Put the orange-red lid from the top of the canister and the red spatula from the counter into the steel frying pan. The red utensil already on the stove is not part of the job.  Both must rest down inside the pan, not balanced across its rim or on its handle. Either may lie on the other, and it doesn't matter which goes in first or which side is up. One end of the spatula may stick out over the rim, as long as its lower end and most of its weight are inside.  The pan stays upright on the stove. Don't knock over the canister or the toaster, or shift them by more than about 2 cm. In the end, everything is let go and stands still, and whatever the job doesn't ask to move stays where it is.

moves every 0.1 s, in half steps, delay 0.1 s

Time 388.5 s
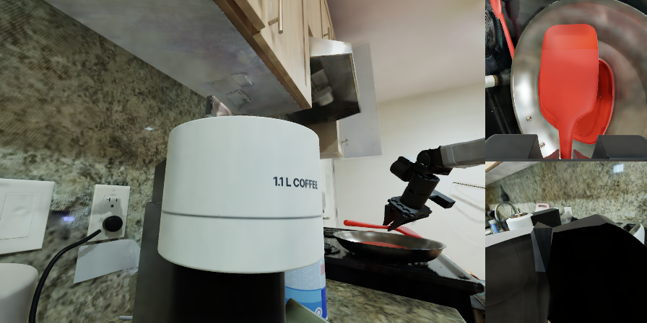C490 R619528414500578562524560424015

R493482493
R494480495
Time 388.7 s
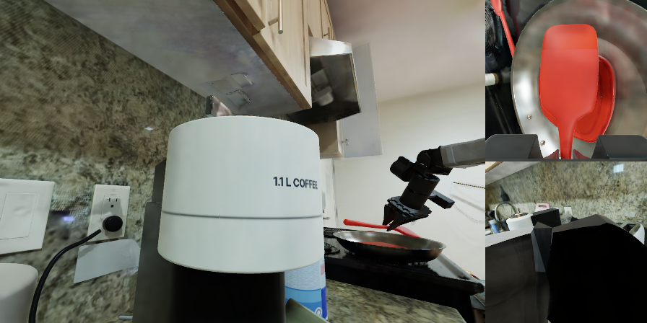C490 R619528413499579562524560424015

R496480496
R496482498
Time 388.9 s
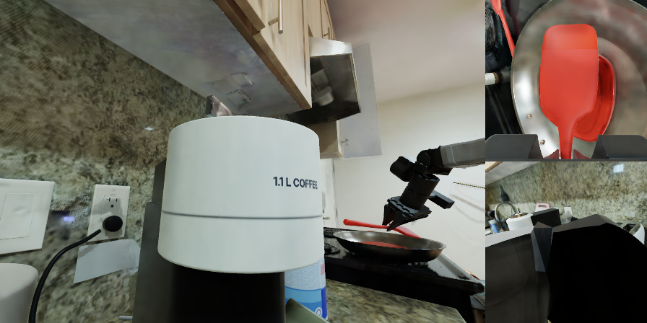C490 R619528413499579562525560424015

R500482498
R502486498
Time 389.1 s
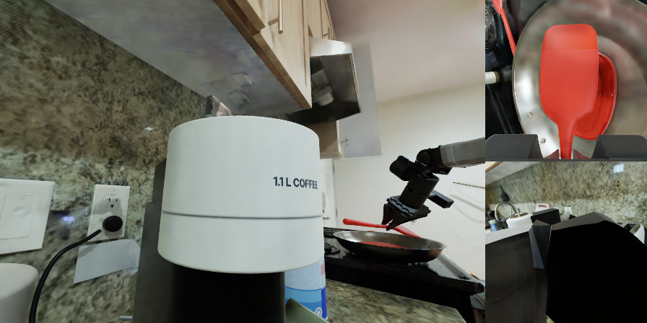C490 R618527413499578562525561424015

R502490498
hold
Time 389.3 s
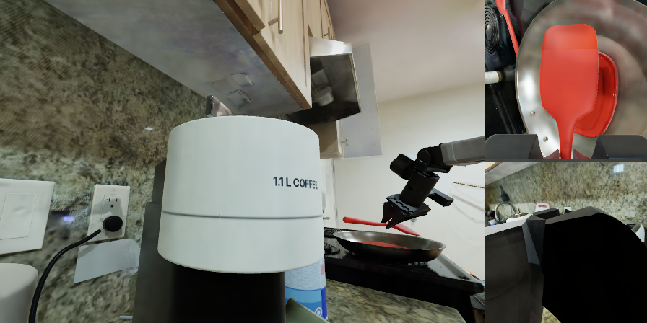C490 R618525413499577563525562425015

R502504500
R502508500
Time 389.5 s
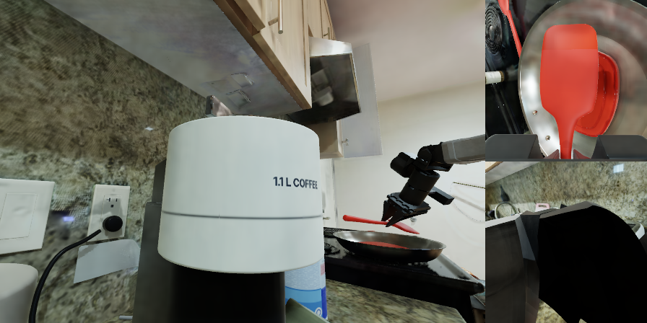C490 R618524413499577563525562425015

R502508500
R502508500
R502508500
R502508500
R502508500
R502506500
R500506500
R495524512
R490540523
R490540521
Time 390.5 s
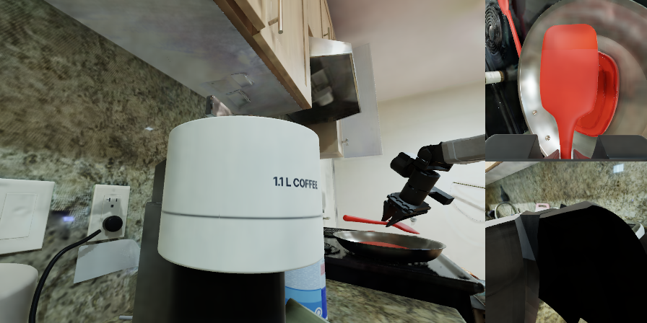C490 R618524413499577564525562425014

R487554529
R487568529
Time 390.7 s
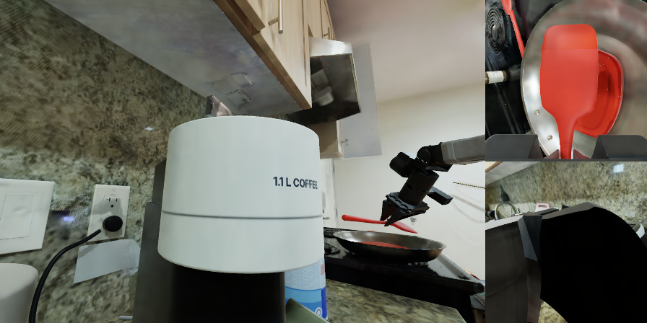C490 R618524414498576565525563426014

R487572533
R490566523494502499490
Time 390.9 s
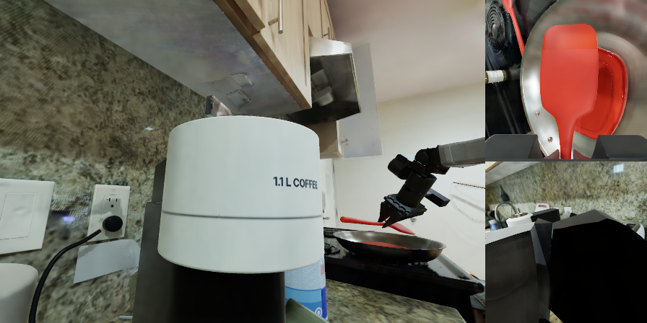C490 R617528416498576565525563426014

R492558523
R494548522
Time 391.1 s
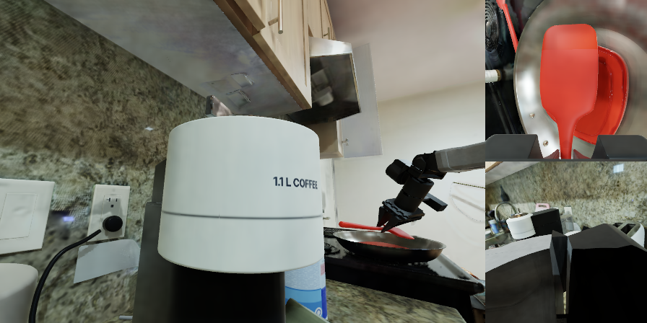C490 R616530417498577564525562426014

R494548523
R494554522
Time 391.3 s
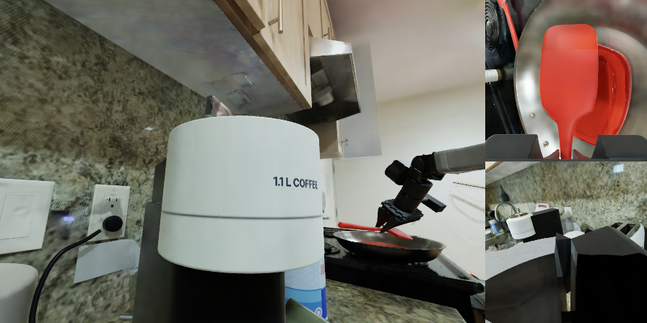C490 R616530418498577564525563426014

R494556523
R494556522
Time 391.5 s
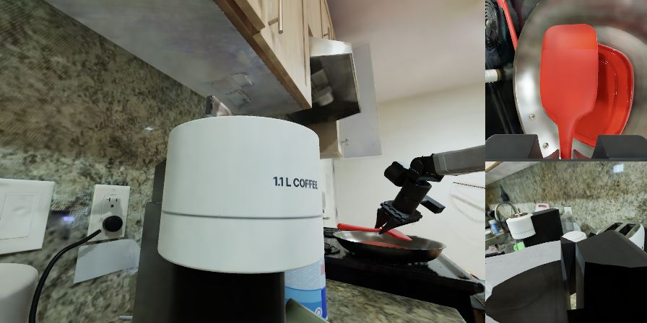C490 R615532419498577564526563426014

R494550520
R496544516
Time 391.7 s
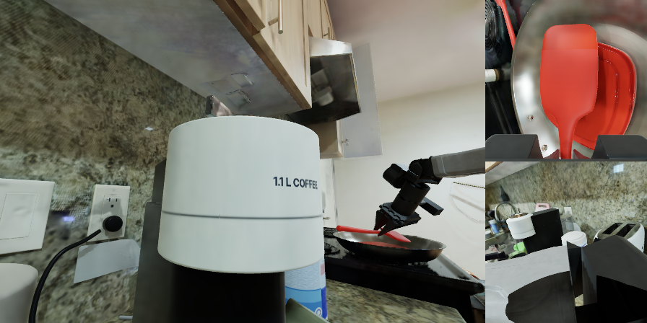C490 R615533419498577564526562426014

R498538516
R499538514
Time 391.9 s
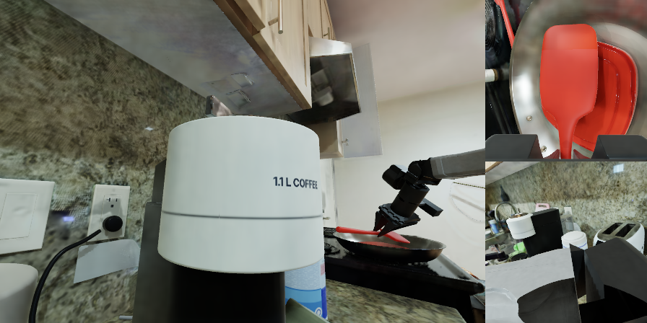C490 R615533420498577564526563426014

R499540512
R499542510496504500490
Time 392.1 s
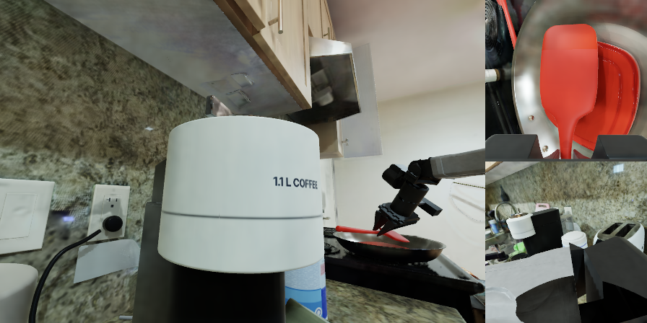C490 R615533420498576565526563427014

R499538508
R500526504
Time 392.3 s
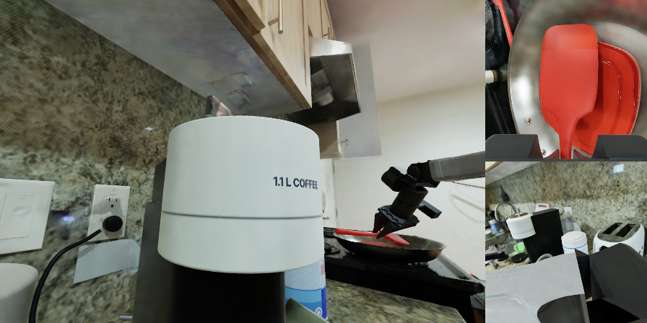C490 R615537421498577564525562426014

R500510502
hold
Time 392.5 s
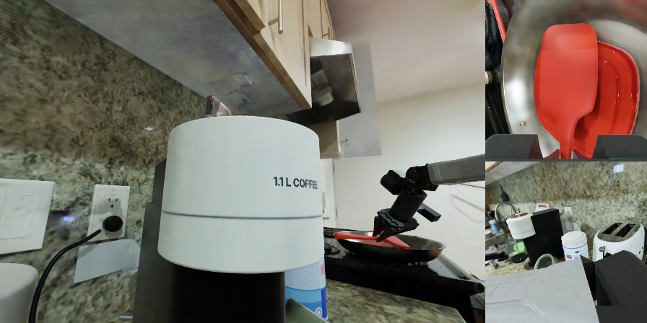C490 R615538421499577563525562425014

hold
R500502500500500500527
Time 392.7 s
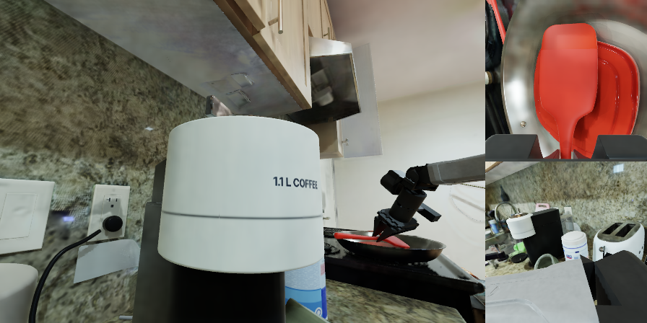C490 R615538421499577563525562425014

R500502500500500500527
R500502500498500500523
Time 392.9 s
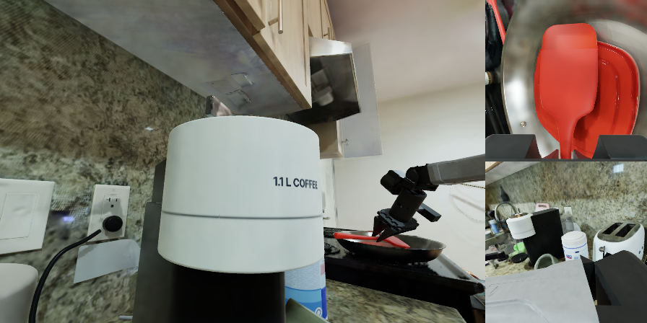C490 R615538421499577564524562426038

R500504498
R500504498
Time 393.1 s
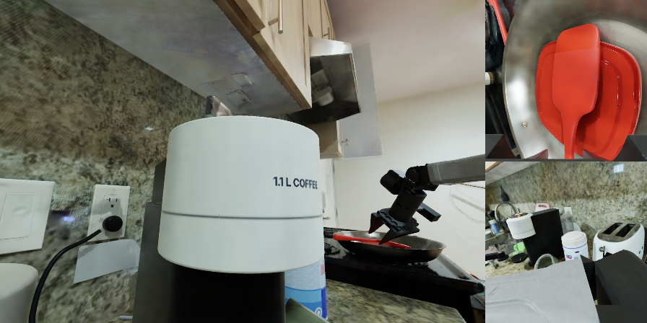C490 R615537421499577564524562425039

R500504498
R500506498
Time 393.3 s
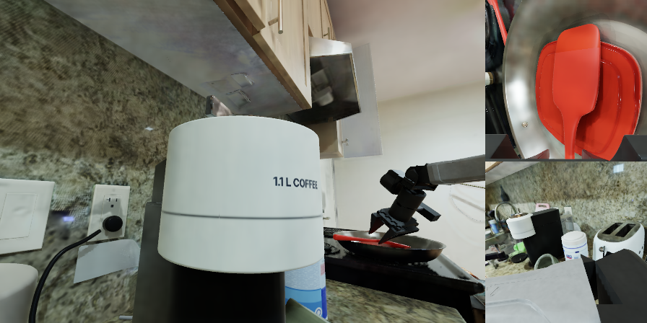C490 R615537421499577564524562425039

R502504498
R502482480
